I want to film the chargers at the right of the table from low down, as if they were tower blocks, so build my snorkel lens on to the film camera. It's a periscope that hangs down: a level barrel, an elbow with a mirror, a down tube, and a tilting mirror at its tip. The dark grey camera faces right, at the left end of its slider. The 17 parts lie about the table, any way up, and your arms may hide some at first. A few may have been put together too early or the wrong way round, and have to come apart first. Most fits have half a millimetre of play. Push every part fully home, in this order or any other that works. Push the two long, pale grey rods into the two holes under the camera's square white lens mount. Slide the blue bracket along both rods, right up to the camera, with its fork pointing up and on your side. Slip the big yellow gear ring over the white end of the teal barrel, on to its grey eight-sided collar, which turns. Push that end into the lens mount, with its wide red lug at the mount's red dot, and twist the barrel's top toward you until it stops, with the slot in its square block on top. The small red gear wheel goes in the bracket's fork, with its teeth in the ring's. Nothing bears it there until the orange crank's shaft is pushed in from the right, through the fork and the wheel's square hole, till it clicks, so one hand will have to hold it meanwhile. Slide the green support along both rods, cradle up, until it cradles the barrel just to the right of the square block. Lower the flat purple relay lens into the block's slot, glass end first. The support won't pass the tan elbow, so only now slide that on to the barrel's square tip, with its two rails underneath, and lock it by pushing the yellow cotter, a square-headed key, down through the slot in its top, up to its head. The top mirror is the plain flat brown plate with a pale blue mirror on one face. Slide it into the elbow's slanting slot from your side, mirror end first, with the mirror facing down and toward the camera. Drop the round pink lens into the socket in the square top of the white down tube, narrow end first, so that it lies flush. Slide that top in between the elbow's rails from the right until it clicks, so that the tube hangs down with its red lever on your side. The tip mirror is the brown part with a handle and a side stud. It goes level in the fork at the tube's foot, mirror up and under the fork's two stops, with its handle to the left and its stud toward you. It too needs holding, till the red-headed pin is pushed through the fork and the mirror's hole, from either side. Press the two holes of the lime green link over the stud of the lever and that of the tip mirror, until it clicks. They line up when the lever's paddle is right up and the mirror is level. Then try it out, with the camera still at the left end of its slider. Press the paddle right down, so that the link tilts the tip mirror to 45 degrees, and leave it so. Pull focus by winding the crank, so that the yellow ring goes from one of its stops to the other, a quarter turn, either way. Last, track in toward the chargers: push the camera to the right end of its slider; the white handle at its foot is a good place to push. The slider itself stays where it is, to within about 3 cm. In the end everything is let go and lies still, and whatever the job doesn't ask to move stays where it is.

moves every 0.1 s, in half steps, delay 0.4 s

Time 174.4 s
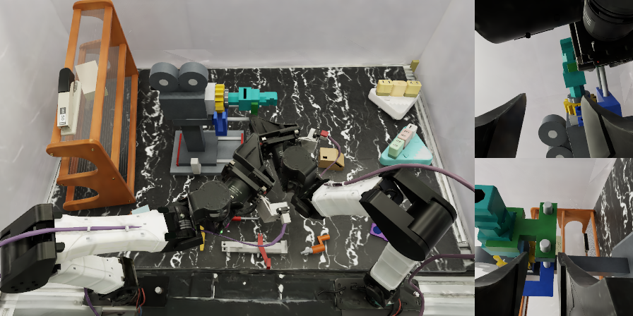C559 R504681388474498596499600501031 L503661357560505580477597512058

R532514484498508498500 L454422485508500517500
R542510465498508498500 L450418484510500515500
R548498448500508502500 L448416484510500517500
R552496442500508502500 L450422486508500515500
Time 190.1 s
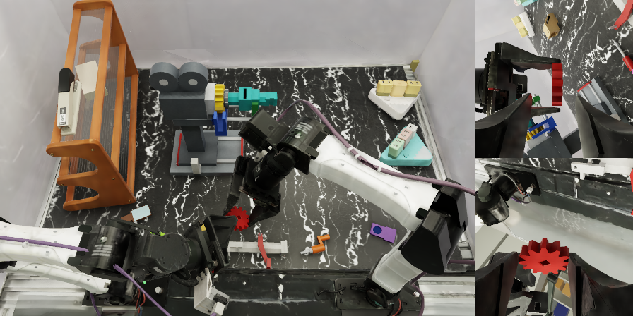C559 R494682323450586486586546478054 L492675314580551533452586482045

L511518493502508502500
L509518493502508502500
L509520493502506502500
L508520495502506502500
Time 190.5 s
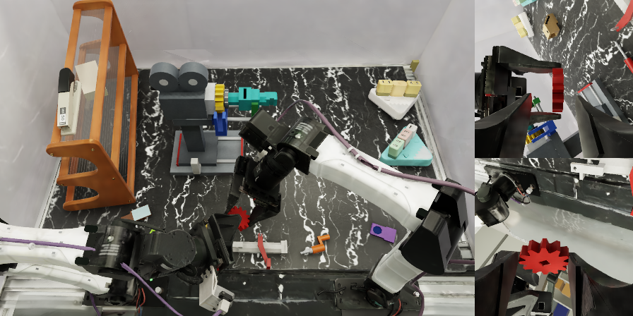C559 R494682323451586486586546478054 L494676315579551533452586483045

L506516495502506504500
L506506495
L504500498
hold
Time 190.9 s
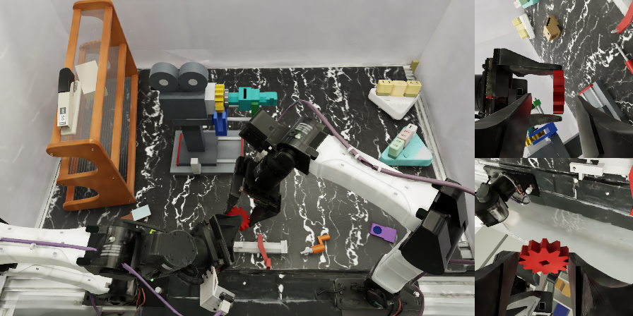C559 R494682323451586486586546478054 L494677315580551532452586483045

hold
hold
hold
hold
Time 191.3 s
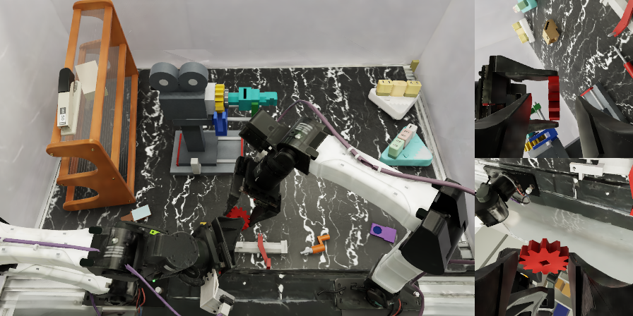C559 R494682323451586486586546478054 L495678315580551531451586485045

L500504500
L500506502500500498500
L500506502
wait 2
L504494498
L502496498
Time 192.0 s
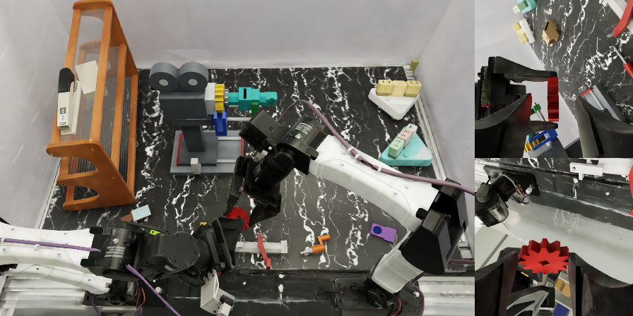C559 R494682323451586486586546478054 L495679315580552531450585485045

hold
hold
hold
L500498500500500500460
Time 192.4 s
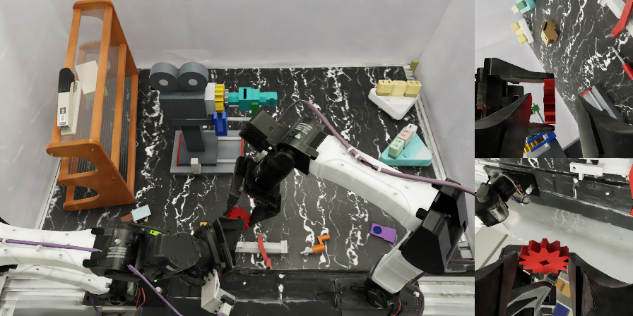C559 R494682323451586486586546478054 L495680315580551531451586485045

L498498500500500500460
L498498500500500500467
L498500498500500502489
L498500500500500502489
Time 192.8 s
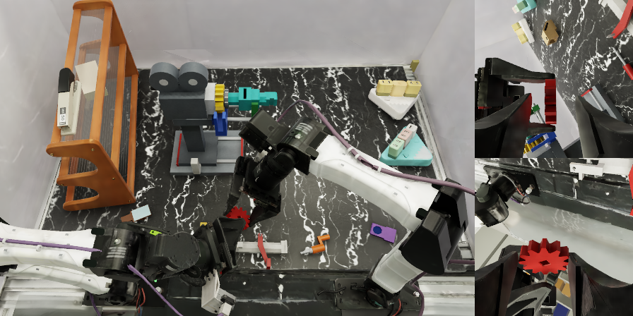C559 R494682323451586486586546478054 L496680315580551531451586485039

L498500500500500502489
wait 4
R500500500500500500526
R498502500500500500526
R498502500500500500525
L502496500
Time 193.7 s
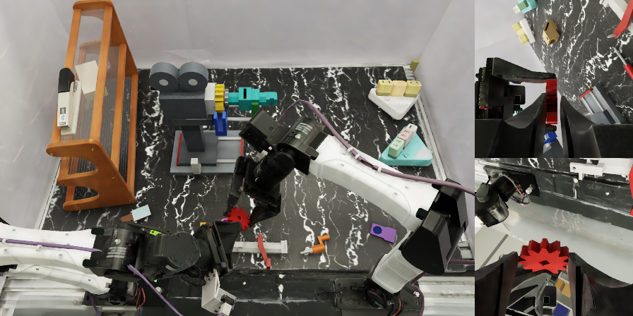C559 R494682323451586486586546478054 L496679315580551531451586486012

R507490507 L504492500
R513480511 L504490500
R522466516 L504490500
R528452519 L504490502
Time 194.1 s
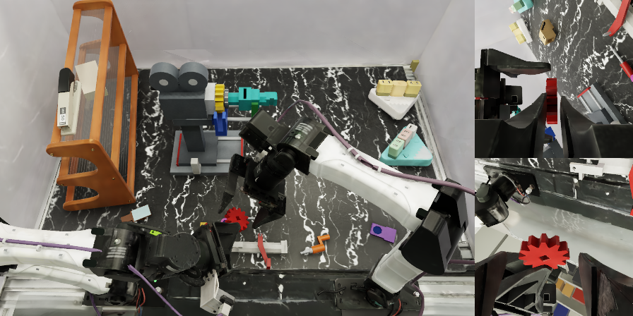C559 R494682323451586486586546478078 L495681315579553531449585486012

R530444519 L504490500
R534446512 L504490500
R525464503498494498500 L504492500
R516480496496494498500 L504494502
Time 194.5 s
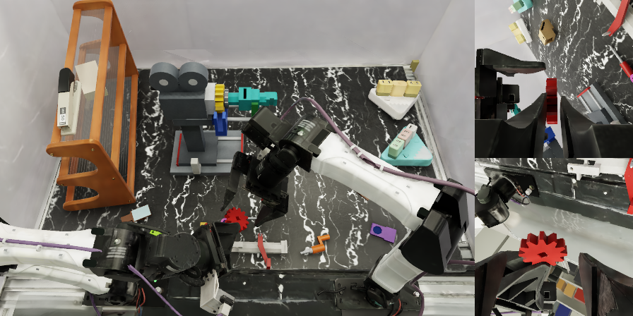C559 R496680325451586487586545477078 L495681315579553531449585486012

R507494491494494499500 L504496500
R503498494494494499500 L504496498
R500496496496496500500
hold
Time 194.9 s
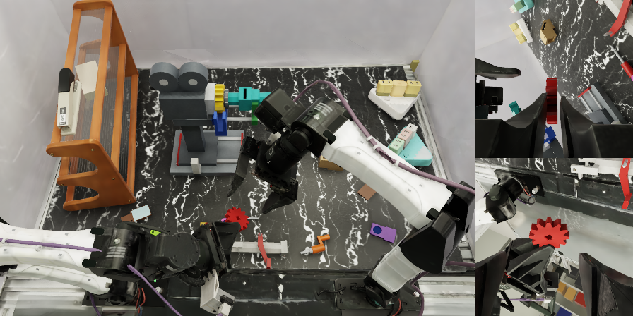C559 R500673329450586490585547477078 L495680315579553531449585486012

hold
hold
R498502502
R498504502
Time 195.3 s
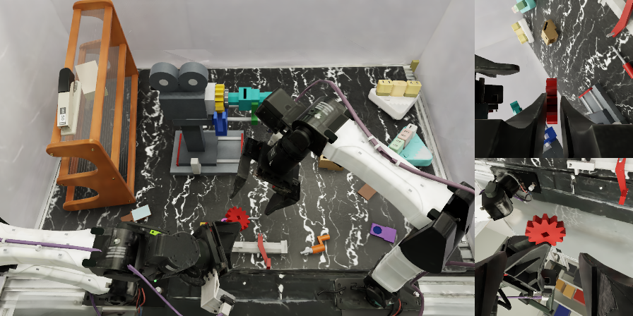C559 R501673327451586488586546477078 L495679315580552531450586486012

hold
hold
hold
hold
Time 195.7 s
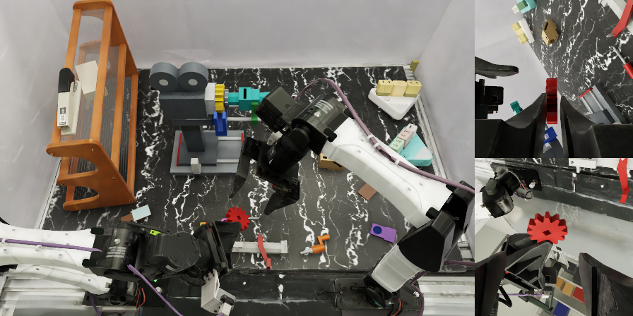C559 R501672327451586487586546478078 L495679315580552531450586486012

R512514499508486503462
R524526497515472504462
R536540496521460508472
R543544493525454509500
R543536493532450515500
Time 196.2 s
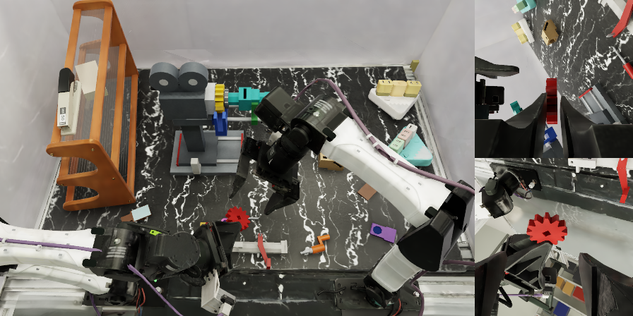C559 R501672327451586486586546478073 L495679315580552531450586486012

R542528493534448518500
R540526494534448518500
R538530494532448517500
R538534494532448515500
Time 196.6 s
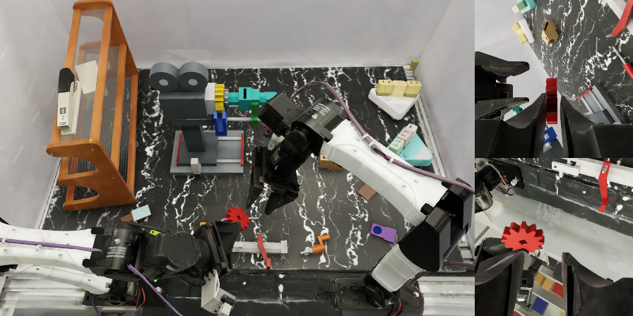C559 R505679327453587483588546491041 L495679315580552531450586486012

R538534494532448515500
R540534496532448517500
R540536496532448517500
R542538495532446517500
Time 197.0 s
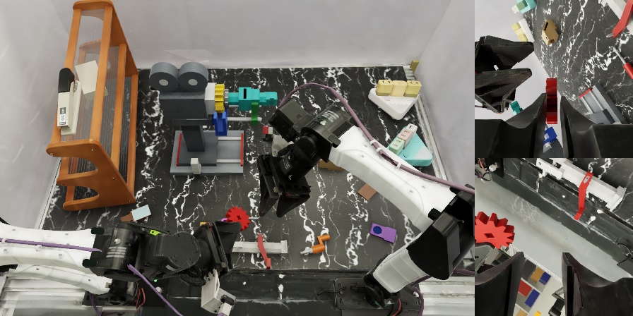C559 R512684326453586482584550521041 L495679315580552531450586486012

R540538494532444517500
R540538496532444517500
R540538496534444518500
R540540496534444518500
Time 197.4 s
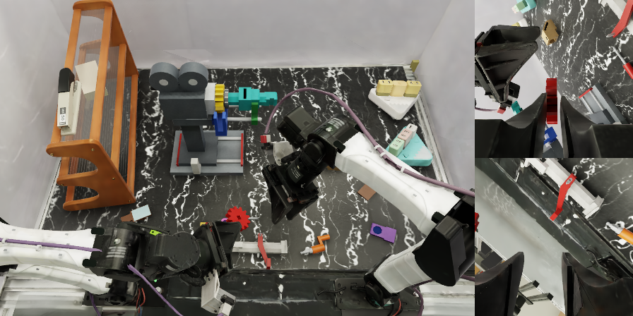C559 R518690326453586481574550545041 L495679315580552531450586486012

R540540494532444517500
R540540494532444517500
R538542496532444517500
R540542494532444517500
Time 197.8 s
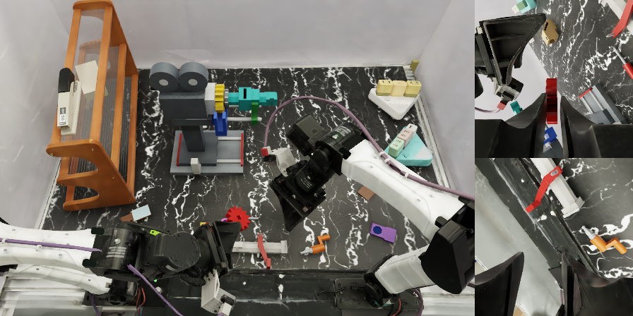C559 R525696325453586480557547567041 L495679315580552531450586486012

R540542494532444517500
R538540494532444517500
R538542494530444515500
R536540494528446515500
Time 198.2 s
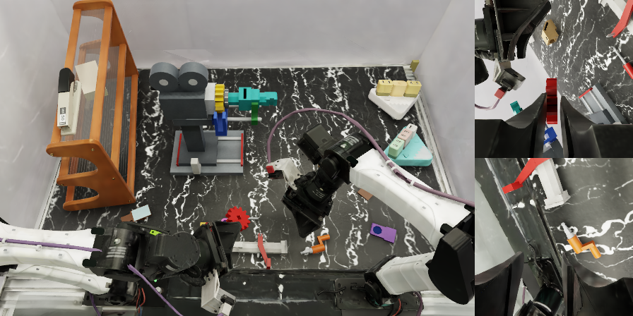C559 R531703324454586479536540584041 L495679315580552531450586486012

R532536494526452513500
R525532493523458511500
R515520494517470510500
R511518495513474509500
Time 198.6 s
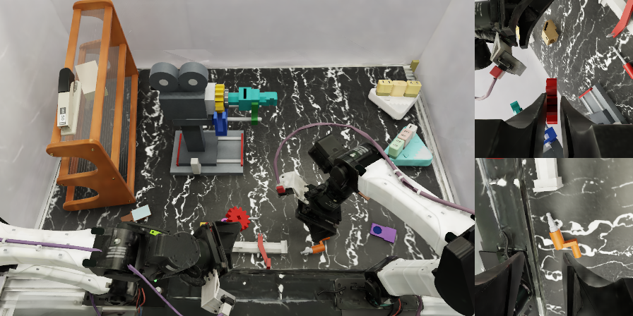C559 R538709324454586479512530595041 L495679315580552531450586486012

R513518494511480507500
R515520490509480505500
R515520486509480505500
R515518488509480505500
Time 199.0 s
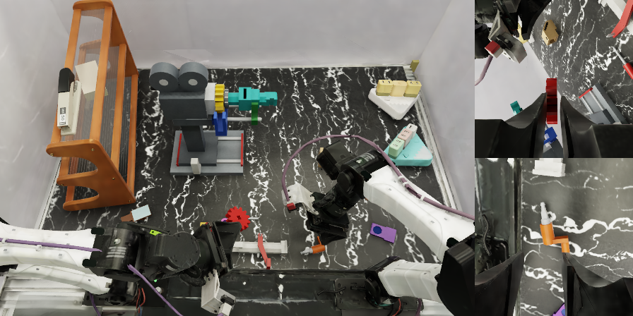C559 R542712324455587479493520598041 L495679315580552531450586486012

R515520488509482505500
R513516488506486503500
R509512489504492504500
R505508489
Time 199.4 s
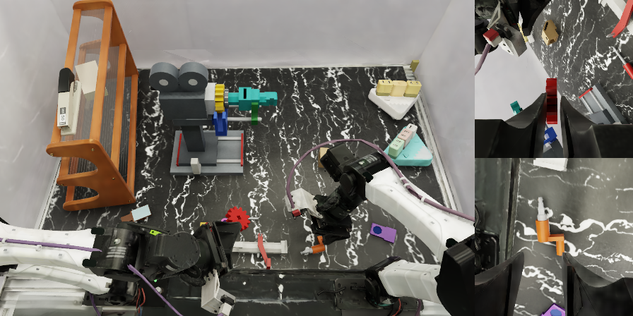C559 R543714324455587478484516597041 L495679315580552531450586486012

R505508489
R503508488
R503508488
R503506490
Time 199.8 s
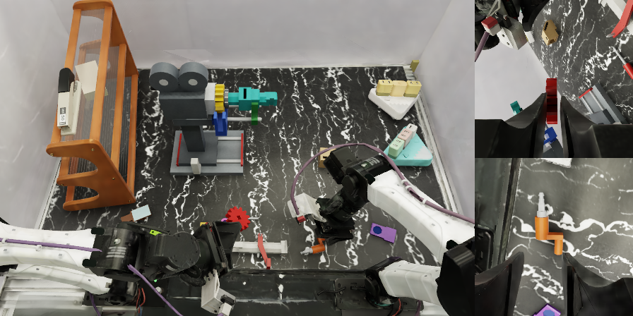C559 R545715324455587479478512597041 L495679315580552531450586486012

R501502494
hold
hold
hold
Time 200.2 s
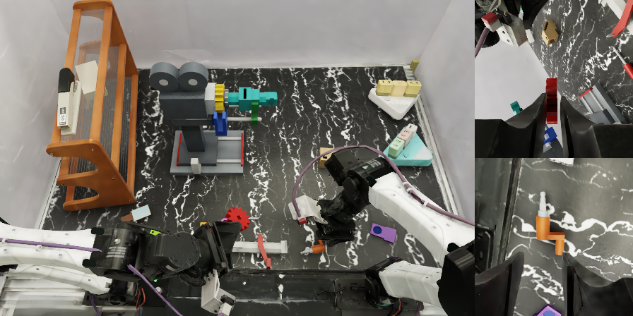C559 R545716323455587479477512597041 L495679315580552531450586486012

R491520491498498500500
R484534486
R480544484500496500500
R481530490
R482524500
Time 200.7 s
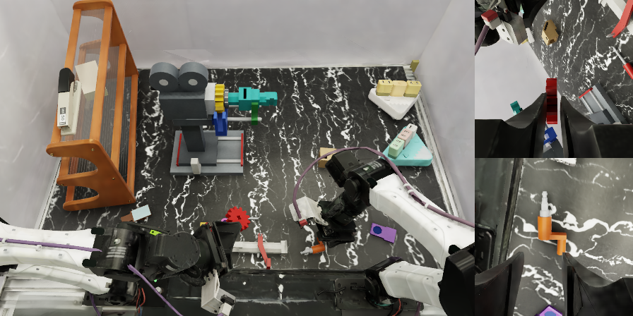C559 R545717323454586479477512597041 L495679315580552531450586486012

R484520504
R488518501
R488518499
R490518499
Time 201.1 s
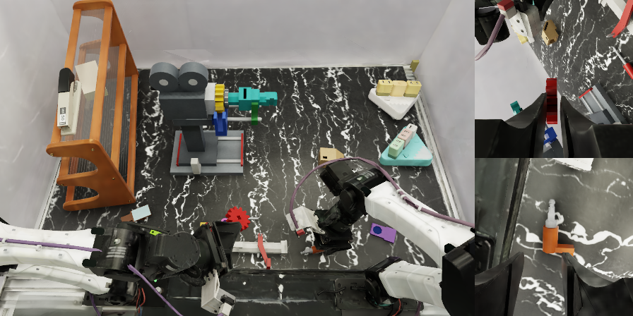C559 R544722320455586476474513596041 L495679315580552531450586486012

R490520497
R492518497
R492518497
R492518497
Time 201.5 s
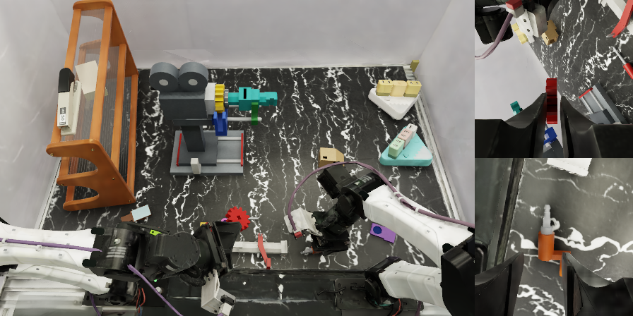C559 R543725320454586479475510596041 L495679315580552531450586486012

R494514497
R496510496
R496506498
R498506496
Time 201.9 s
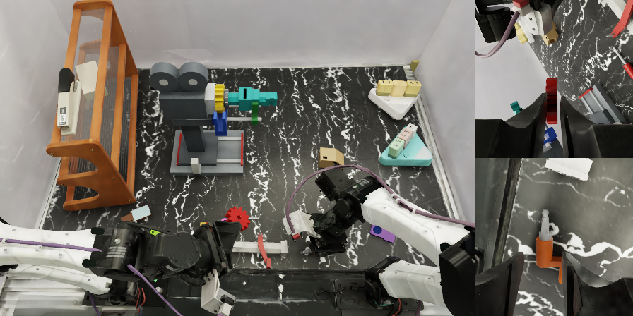C559 R542727320454586479475510596041 L495679315580552531450586486012

R498506496
R497506494496502496500
R500506496
hold
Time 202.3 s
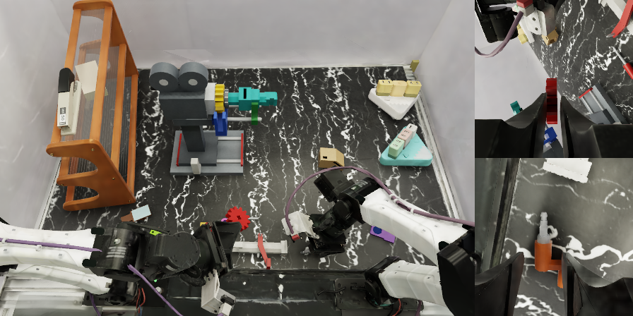C559 R542728320453586480475509596041 L495679315580552531450586486012

hold
hold
hold
R502500500500500500460
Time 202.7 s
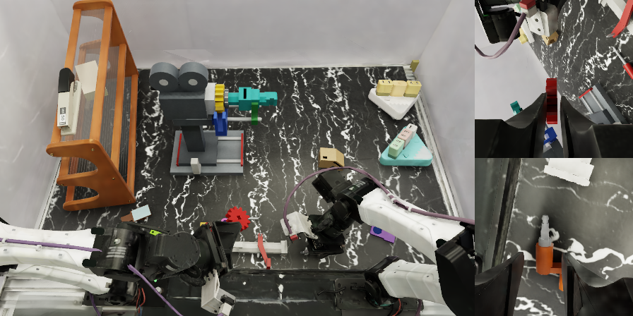C559 R541729320454586478475511596041 L495679315580552531450586486012

R502500500500500500460
R500500500500500500475
R500500502500500500484
R500500500500500500484
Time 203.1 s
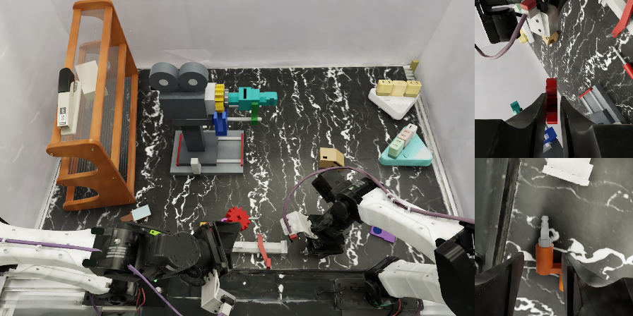C559 R541729320454586478476512596033 L495679315580552531450586486012

R500500502500500500484
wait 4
L498494514493486493490
L495488527486474485490
R500484500 L492482539482464480490
R498470502 L491474549479456474490
R498440502 L492470555479450470490
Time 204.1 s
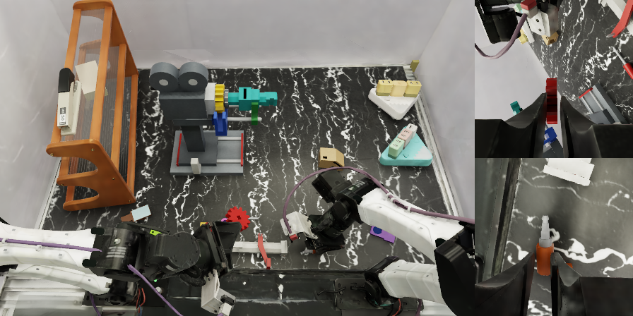C559 R541729319454586478476512596017 L495679315580552531450586485012

R496412504 L492466555478450468490
R498422504 L495472543485460476490
R490434515519502504490 L493472545485460474490
R483448524530504503490 L493472547483458474490
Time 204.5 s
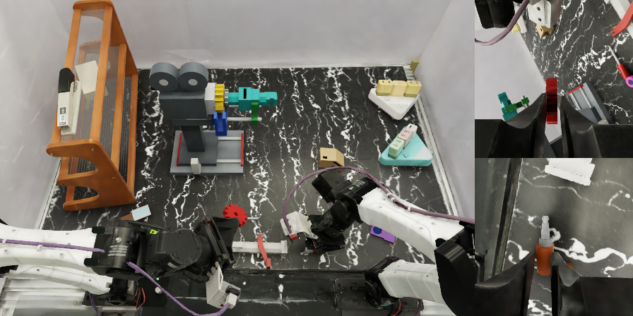C559 R541728319455586477476513596017 L494679318578550536458586472012

R472446541545506505490 L490470553481452470490
R463440561555508506490 L490466555480450468490
R456436577561510509490 L490466555480450468490
R455434584563512509490 L488468556478448468490
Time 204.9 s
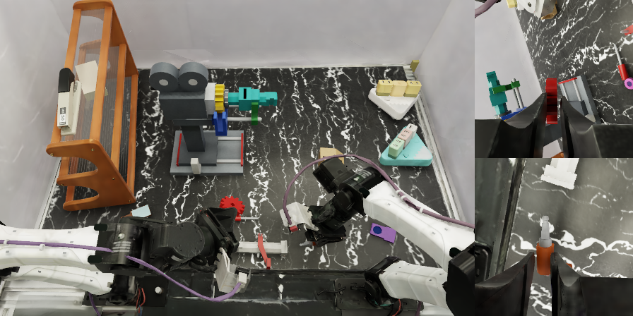C559 R540719321453586481476509597017 L494677323576547546472586457012

R454432588566514511490 L486468556478448468490
R452426590568516512490 L484472556478448468490
R450420594572516516490 L482476554479448470490
R450416596572516518490 L480480553479448472490
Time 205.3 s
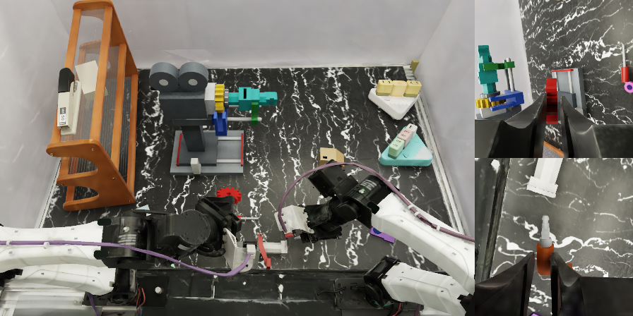C559 R536714324453588495475492596017 L493675329571545555489584446012

R450412596572518518490 L480482551479450474490
R452414594572518518490 L476484551477450476490
R454414590572518518490 L474486551477448476490
R456416590572516518490 L474486551477448476490
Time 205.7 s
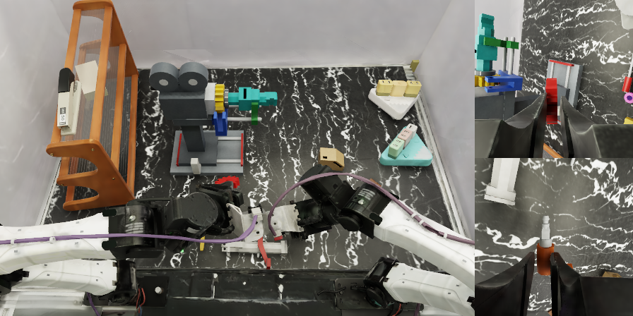C559 R530708333451585520476464590017 L493670337562542566517575437012

R458418587572516518490 L473490549477448478490
R458416587572514518490 L471490548477450478490
R455410586572514518490 L471490548477450478490
R455402584575514520490 L471490546477450478490
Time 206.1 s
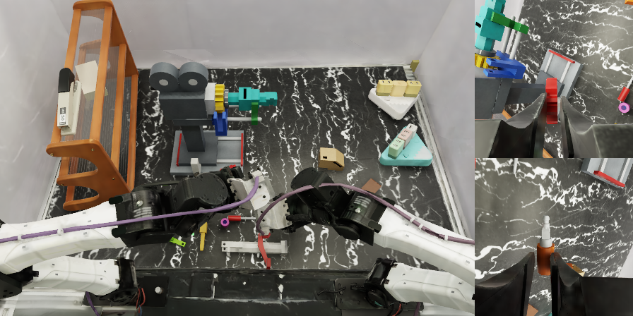C559 R523701343448573544480440577017 L492666343552543574540564435012

R453396582575514522490 L471492546477450478490
R456392577577512522490 L471494546478450480490
R460388577577514523490 L469494544476448481490
R462382575577514523490 L468494542476450481490
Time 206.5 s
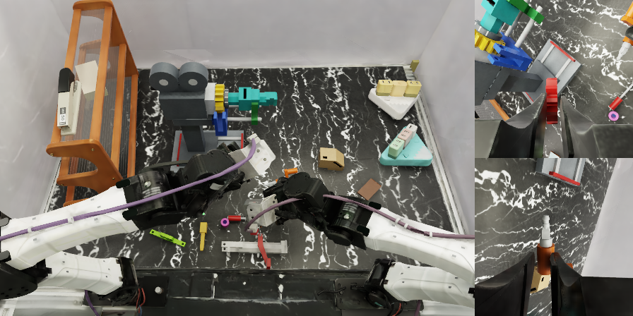C559 R517696352448558563484421559017 L491664350541546579561550439012

R465378568575514526490 L466496540476450481490
R469376566576514528490 L466498538476450481490
R478378557570512528490 L468498538474452481490
R486382550565512527490 L470500536474452481490
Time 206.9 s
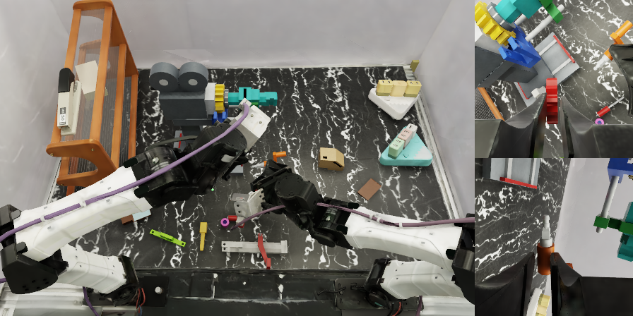C559 R510691362447537576486408535017 L490661357529551581579535449012

R495382545561514527490 L471502531474456483490
R496382539555512528490 L471506525474460485490
R499390528545510527490 L473510513479472492490
R503388524541510528490 L475512507481476494490
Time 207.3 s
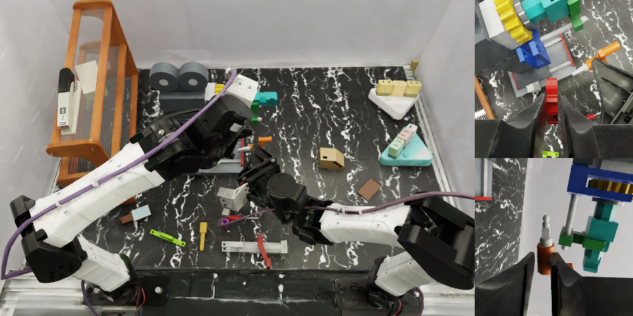C559 R502686370446515583488401510017 L488657364517557581592519466012

R504394520539510528490 L476512503484482498490
R502406522535508524490 L479508506488482497490
R504418520533508522490 L477508511488484499490
R508422515527508521490 L479510506490486501490
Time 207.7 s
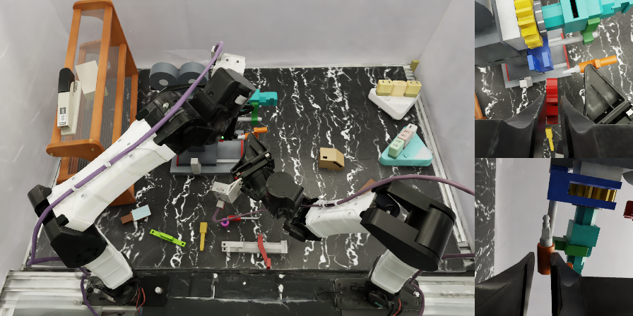C559 R499681375447499585490401493017 L487656369510563577598507482012

R509424509525506521490 L479508510490486501490
R509428505520504520490 L479506510488482499490
R510434503516504518490 L477504515488482497490
R511440505514504519490 L477508511490486501490
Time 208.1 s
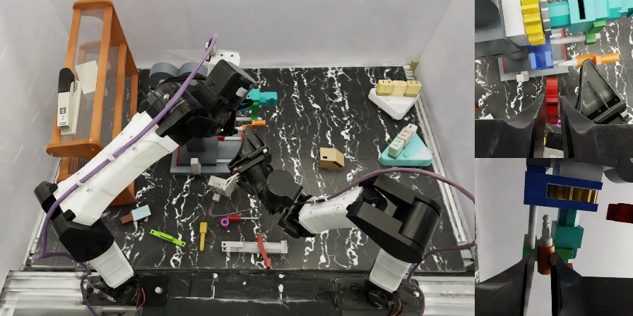C559 R498677378448490585492402483017 L486655370507566575599502488012

R511442505514504519490 L476514501492492505490
R511442505514504519490 L479512496495494507490
R510448503512504517490 L482510498496496504490
R508462501509504511490 L482510498497496506490
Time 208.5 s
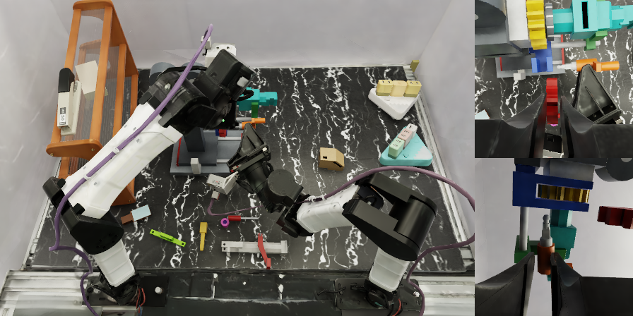C559 R498675378449486585494402480018 L486654372505568573600498495012

R506480499505502506490 L484508500497498506490
R506490499 L484508500497498506490
R506496499 L486508500496498504490
R504498500 L490506501
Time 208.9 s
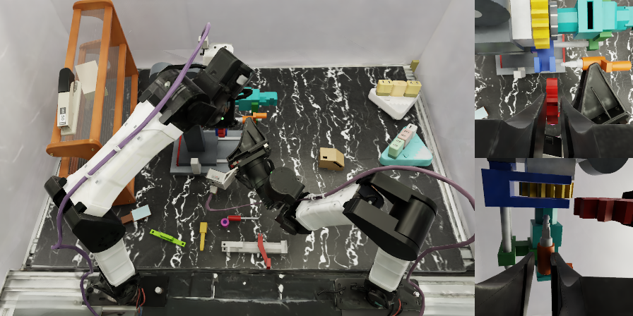C559 R498670379450479584499403476018 L486655372504569572600498496012

R504498500 L494504501
L498504500
hold
hold
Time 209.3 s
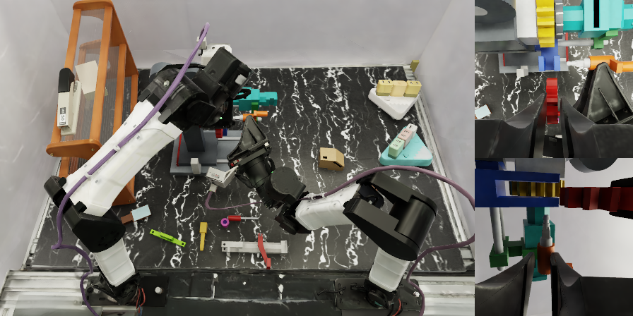C559 R498669379451477584501403474018 L484656372502570571600499498012

L500504504500506502490
L501506510500514502490
L502506514500520502490
R500504500 L506498517502524498490
R500508502 L510484513505520493490
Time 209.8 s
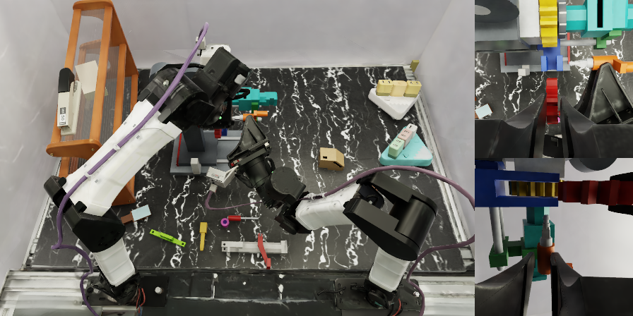C559 R498668379451477584501403474018 L484656372502571571600500498012

R500508502 L511476507509516491490
R500506500 L512474503509510491490
R498506500 L510474501509508493490
R498506500 L508476503507506493490
